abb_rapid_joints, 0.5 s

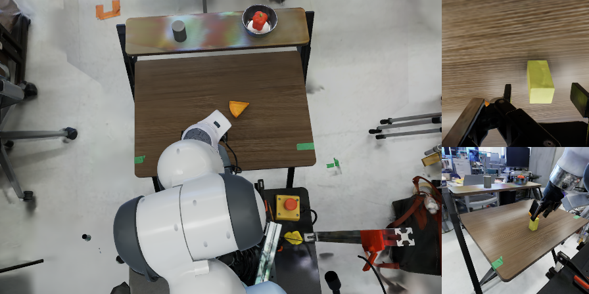R joints 26 24 -18 -147 -7 192 21, 521 58 56, 36 -4 -93, 8 100 -1, 70. Camera 159 16 1158, 28 0 -96, -3 -100 0
MoveAbsJ [25.6,24.3,-18.3,-147.0,-6.8,191.6,21.3], vmax, fine, tool0;
g_MoveTo 70.4;

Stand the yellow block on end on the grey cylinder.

MoveAbsJ [22.4,31.4,-15.3,-142.1,-7.0,194.3,22.5], vmax, fine, tool0;
g_MoveTo 70.1;
